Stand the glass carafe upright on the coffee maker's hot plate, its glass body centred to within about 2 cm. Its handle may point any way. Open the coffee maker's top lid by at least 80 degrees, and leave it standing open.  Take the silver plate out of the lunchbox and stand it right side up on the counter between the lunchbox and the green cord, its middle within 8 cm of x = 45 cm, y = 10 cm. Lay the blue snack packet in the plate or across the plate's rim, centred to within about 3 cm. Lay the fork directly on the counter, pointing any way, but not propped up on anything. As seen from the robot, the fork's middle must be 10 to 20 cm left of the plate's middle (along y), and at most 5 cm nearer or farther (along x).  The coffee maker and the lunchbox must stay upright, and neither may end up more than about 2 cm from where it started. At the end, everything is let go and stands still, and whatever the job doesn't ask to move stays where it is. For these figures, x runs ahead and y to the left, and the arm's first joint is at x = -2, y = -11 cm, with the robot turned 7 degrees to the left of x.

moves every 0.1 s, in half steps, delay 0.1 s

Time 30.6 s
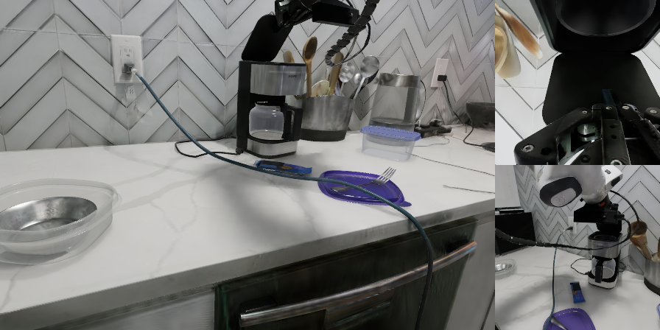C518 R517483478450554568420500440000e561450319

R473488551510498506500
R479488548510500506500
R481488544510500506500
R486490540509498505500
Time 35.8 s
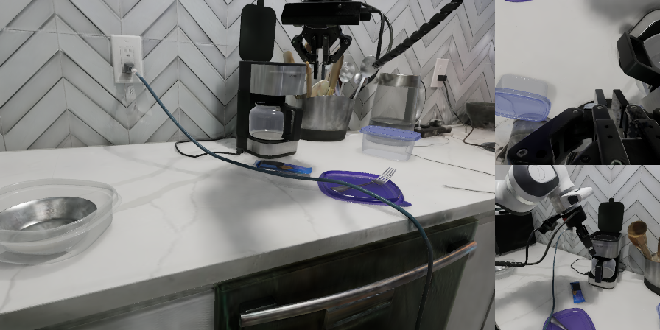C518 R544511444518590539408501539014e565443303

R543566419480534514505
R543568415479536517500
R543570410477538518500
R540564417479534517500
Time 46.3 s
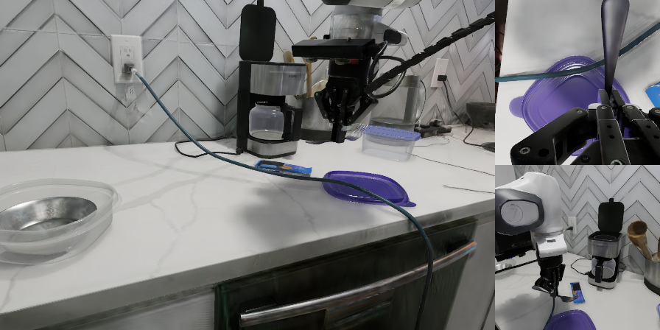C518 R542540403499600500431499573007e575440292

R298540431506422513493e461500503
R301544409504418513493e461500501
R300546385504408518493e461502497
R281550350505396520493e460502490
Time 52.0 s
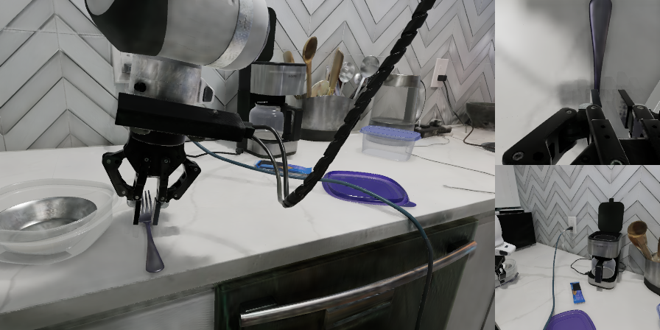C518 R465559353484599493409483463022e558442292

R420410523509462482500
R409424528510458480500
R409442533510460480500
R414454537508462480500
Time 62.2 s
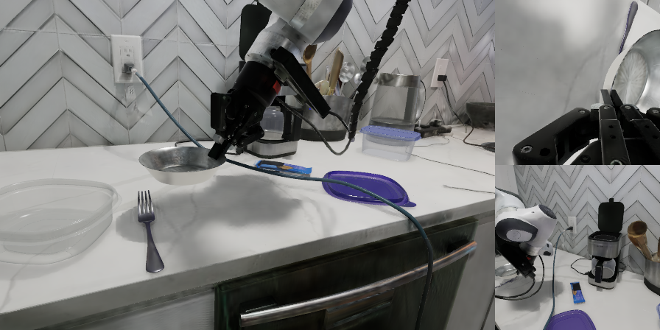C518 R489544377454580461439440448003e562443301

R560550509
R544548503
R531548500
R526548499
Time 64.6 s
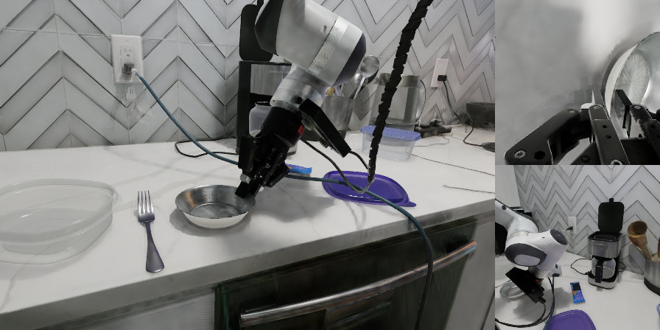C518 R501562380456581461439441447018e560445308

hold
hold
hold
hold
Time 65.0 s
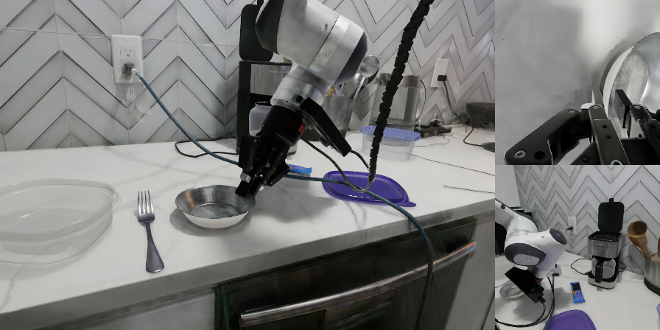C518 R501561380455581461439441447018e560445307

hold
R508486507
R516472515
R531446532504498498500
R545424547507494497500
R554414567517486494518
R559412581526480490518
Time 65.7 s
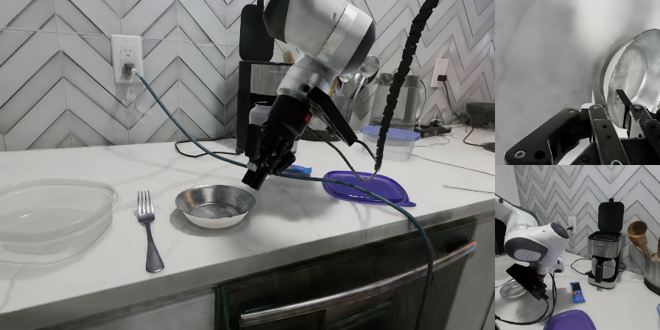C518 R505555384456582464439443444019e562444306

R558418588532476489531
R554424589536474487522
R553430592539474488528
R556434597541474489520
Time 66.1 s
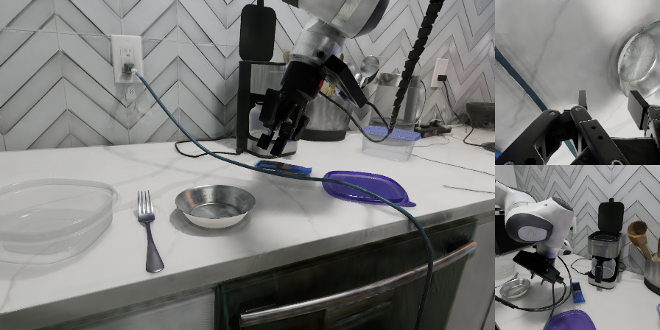C518 R513543396462589476443457430049e565443303

R555454600540476490523
R555472600539478493514
R547488584530482492510
R545514580528484493508
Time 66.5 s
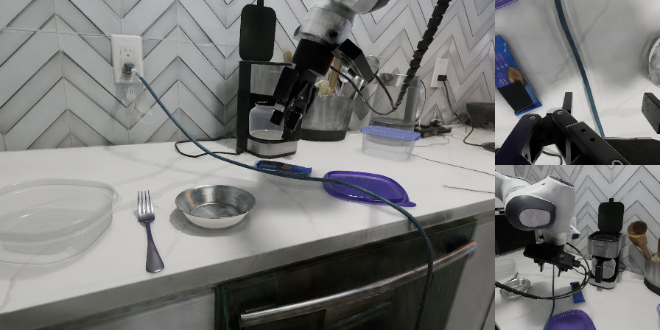C518 R520535409466594492450475417073e567442301

R543532581526484494500
R543546584526486494500
R532546562518490496500
R526546554514492498500
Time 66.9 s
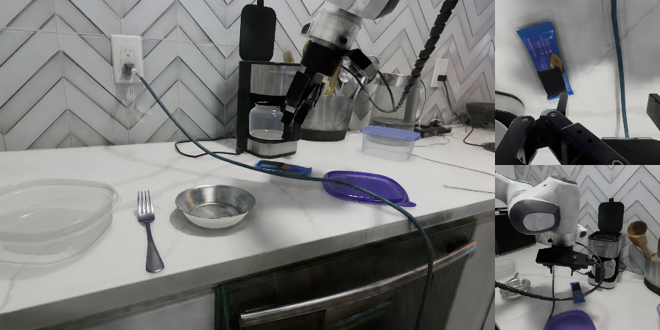C518 R526537420468595503455488412078e566443303

R520542546513492498500
R519538544512492501500
R517534541509492500500
R516532537509494500500
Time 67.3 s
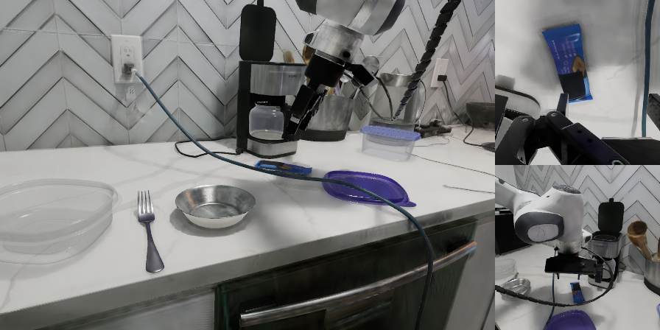C518 R529542425468594509457494410078e565444306

R513526532506496499500
R509524529506496499500
R509522527504496500500
R509524527504496500500
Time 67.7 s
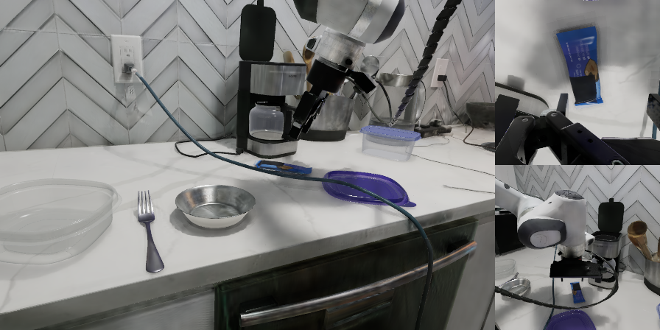C518 R530544428468594512458497409078e564444308

R510524526504496500500
R509524524504496500500
R507520519
R505516515
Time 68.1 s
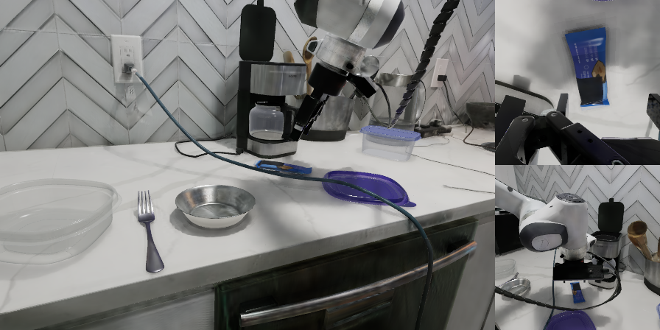C518 R531546430467594514459499409078e564445309

R504514513
R503512512
R503512512
R502512513
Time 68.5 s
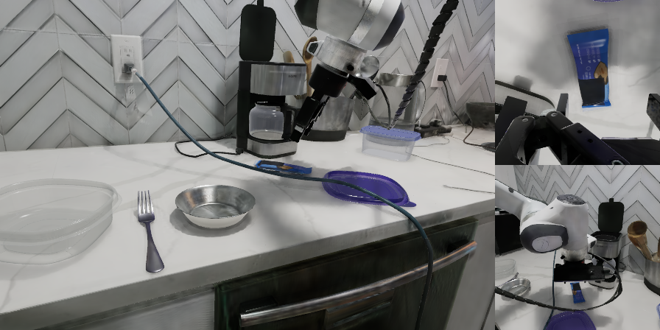C518 R532546430467593514460500409078e564445309

R499508512
R496504511
R495498509
R495496507
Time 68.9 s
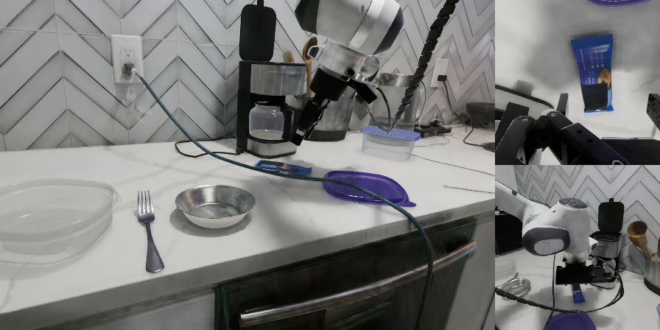C518 R533548431467594514460500408078e563445311

R497496504
hold
hold
hold
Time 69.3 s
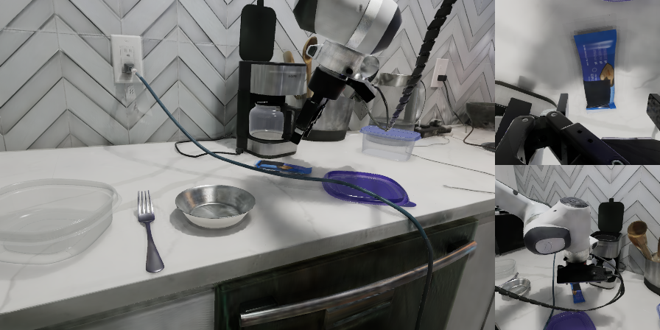C518 R532548432467593514460500408078e563446312

hold
R498500496
R498500496
R498500496
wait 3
R495512498
R490526503
R479550508498504501500
R474570515
R472580520502504499490
R476580523504502498490
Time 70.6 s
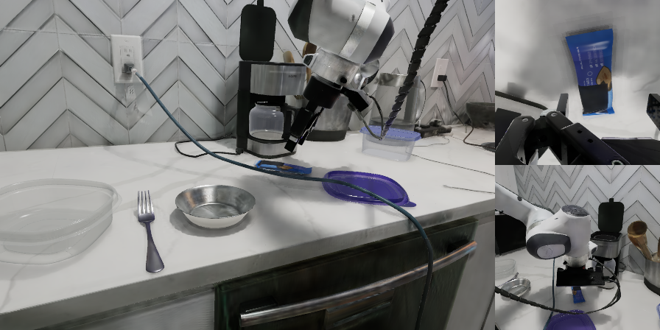C518 R529554432466593512459497409078e561447314

R482564522505502497489
R488546521505500497500
R490530520507500497500
R492520520508500498500
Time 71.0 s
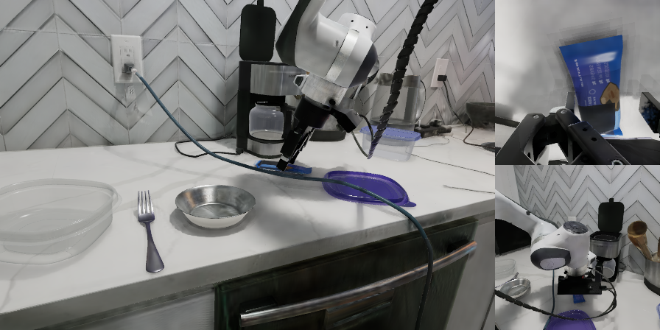C518 R526564433467594512458497409066e558450319

R495510518506500499500
R498504514506498499500
R500500513505498497500
R502498513505500497500
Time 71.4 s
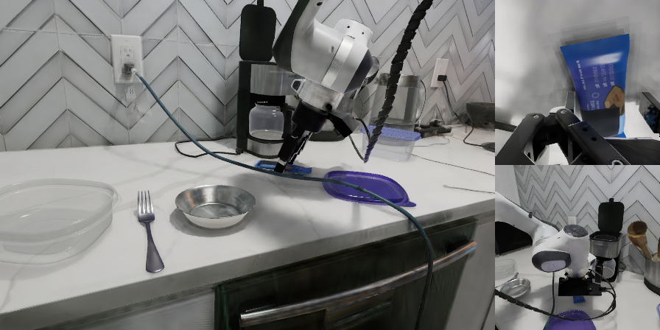C518 R525566434467593512458497409066e557451321

R503500510
R503500510
R502502508505500497460
R501502506504498498460
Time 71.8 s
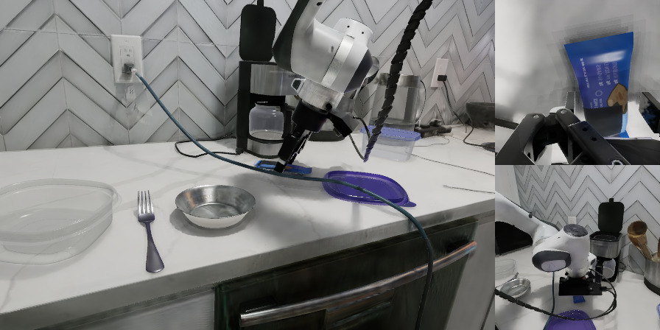C518 R525566435467593514458498409065e557451321

R499502503502498499460
R499502498500498500460
R498504496500500500460
R499506494500500500460
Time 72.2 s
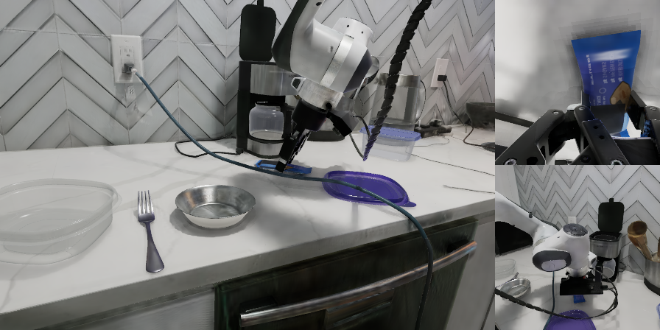C518 R525566436467593515458500409040e557452321

R499506494500500500460
R499506494500500500460
R499506494
R499506494
R499506494
R499506494
R499490494
R499474494
R493450472
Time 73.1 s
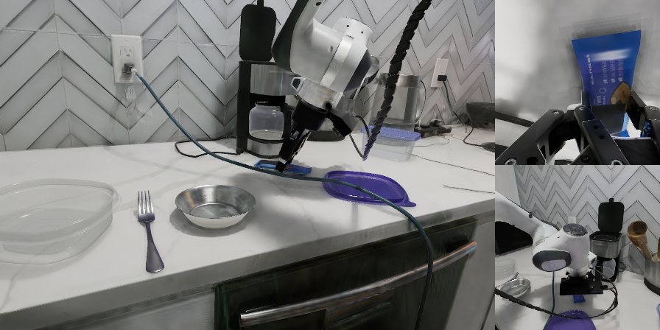C518 R525565436467593515458500409040e557451321

R489428454
R482408422
R478400391
R480406376494504501490
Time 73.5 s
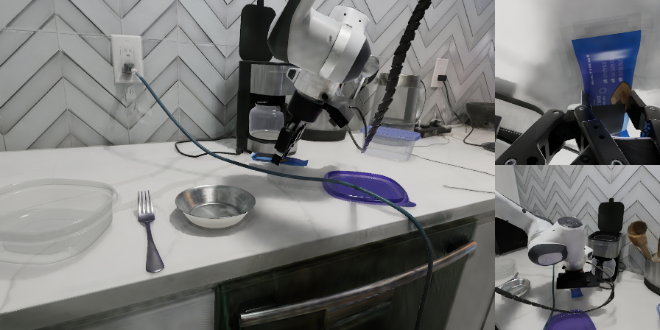C518 R521559433468593516459502409040e558449316

R485414372494504501490
R494432392494504501490
R501450411
R508468434
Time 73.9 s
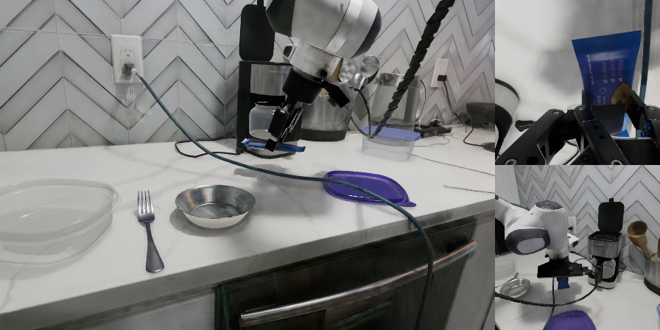C518 R517548421467593516459501409040e563443304

R511482453
R512488465
R510490471
R509490473
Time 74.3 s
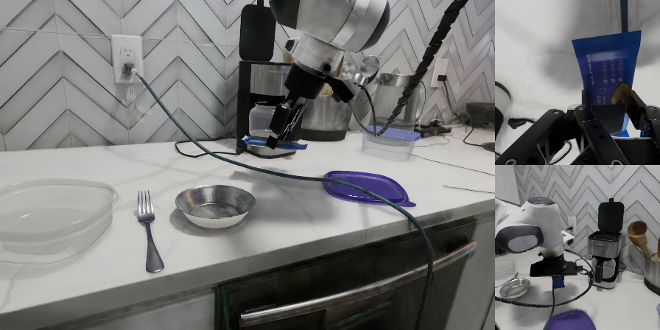C518 R517546417467593516459501409040e566442300

R508488476
R507488479
R506490484
R504494489
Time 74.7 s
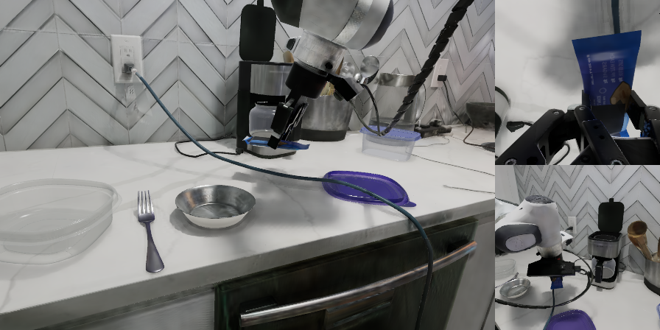C518 R517545415468593515458500409040e567442298

R502498495
hold
R500504504
R500504504
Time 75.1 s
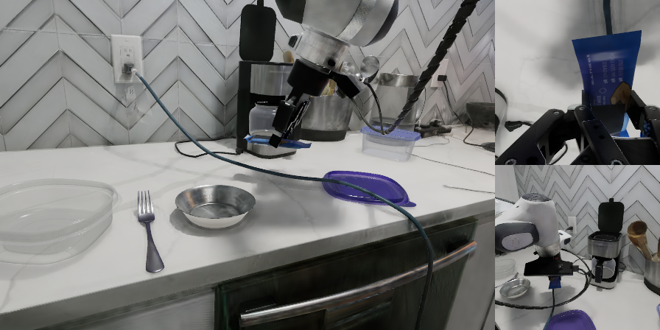C518 R518544413467593514458499409040e568441297

R501504506
R501504506
R501504506
R501504506
R501504506
R498502505
R498502505
R498500505
R498498505
R499496507
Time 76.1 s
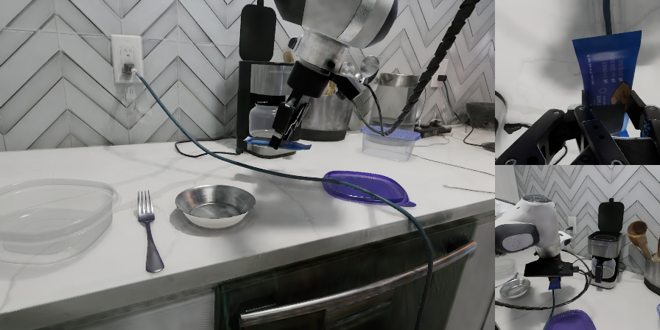C518 R518545413468594514458499409040e568441297

R499496507
R498498505
R499500503
hold
hold
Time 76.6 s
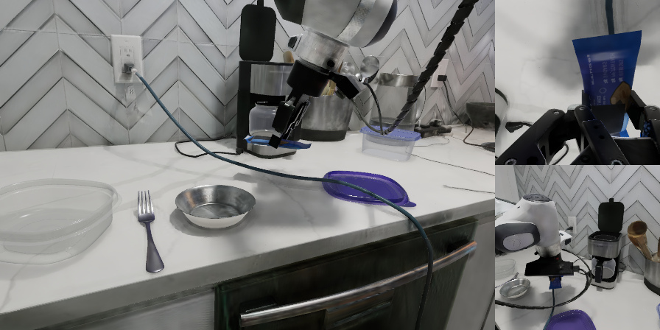C518 R518545414468594514458499409040e568441297

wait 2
R481502483e502498490
R437506435e509494467
R386514369499500503490e520490435
R355522299e535488401
R394516325e538488408
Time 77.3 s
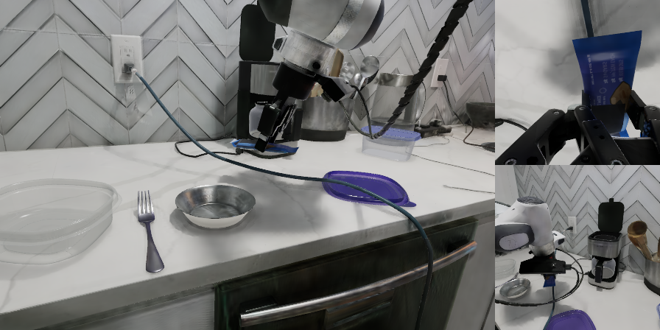C518 R507547406467594513459498409040e567441295

R415514305e553490394
R450514318506506499490e561496395
R473512347506506499490e560498407
R493508393507504501490e550500429
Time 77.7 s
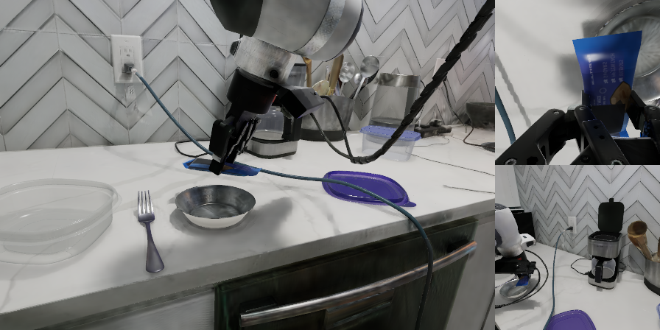C518 R489550380468594512459498409040e570440285

R512500441505504502490
R521498474504506503490
R520498486503506501490
R517498490
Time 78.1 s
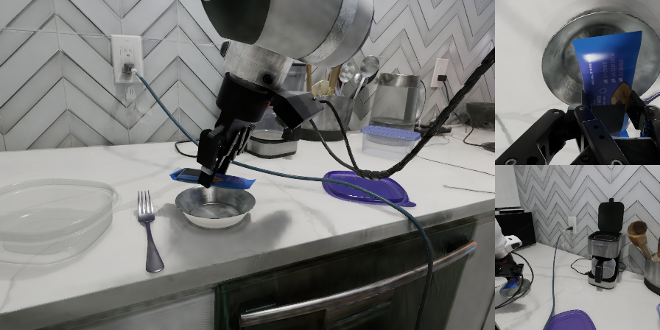C518 R487551371468594513459499409040e573440279

R515500490
R515498490
R512498492
R506498495
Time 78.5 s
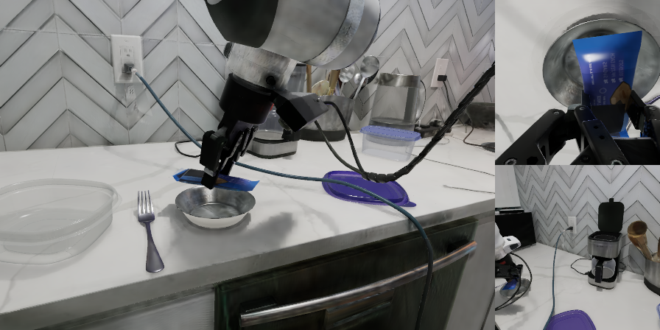C518 R489551370468594515457500410040e574440278

R501498497
R496500497
R493500499
R494502501
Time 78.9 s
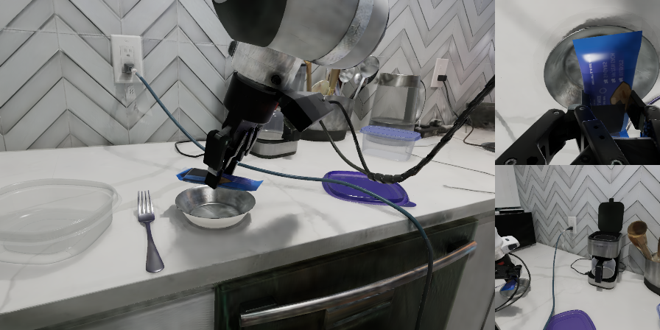C518 R490550370468593515457500410040e576440276

R496502502
R497502504
R497502504
R497502504
R497502504
R497502504
R501516506
R504526509
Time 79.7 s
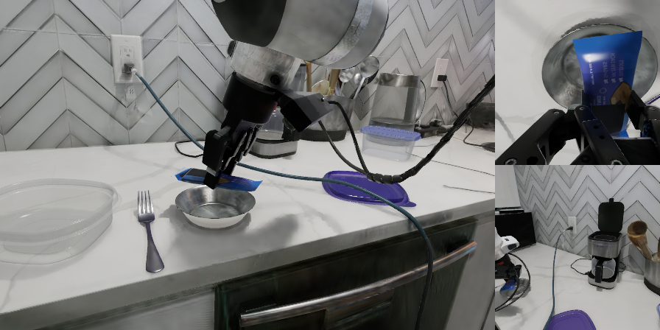C518 R490551369468593515457500410040e576440277

R504532509
R503534507
R500530504
R496526502
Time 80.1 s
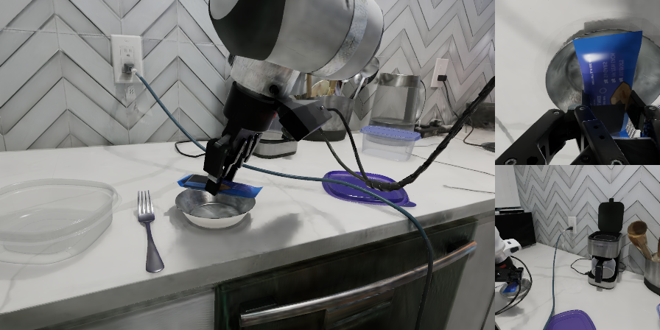C518 R490554371469594516456500410039e574440279

R494522501
R494522501
R494522501
R494518501
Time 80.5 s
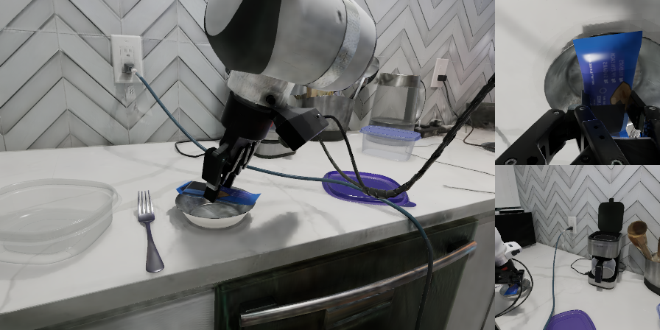C518 R490557371469594516456501410039e572440282

R496514500
R497508499
R498502501499498503517
R500502500499498503517
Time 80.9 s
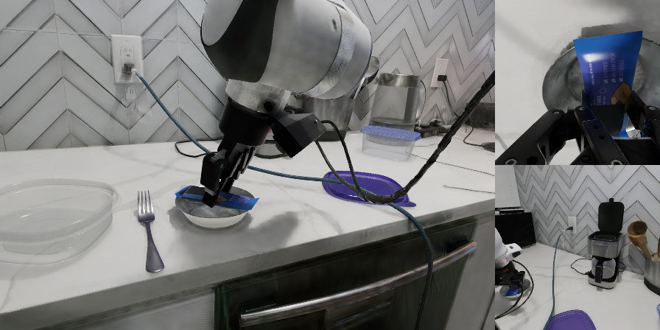C518 R489559372469594516456501410039e571440283

R499502498499498503517
R499502498499498503512
hold
hold
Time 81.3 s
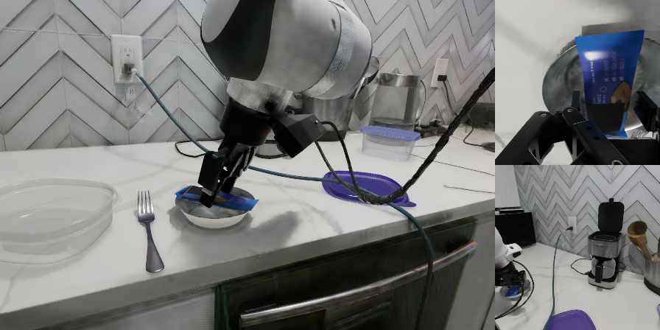C518 R489559372468593515457500410056e571440283

hold
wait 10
R505482497
R511466495
R523432489500500500511
